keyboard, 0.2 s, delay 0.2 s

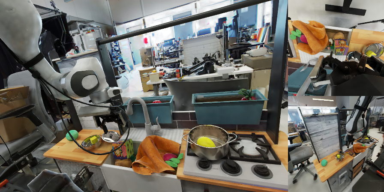R -204 335 562, 6 100 2, -97 5 22, 89. Camera 537, -6 31 95, 98 20 0

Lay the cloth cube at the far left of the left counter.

-
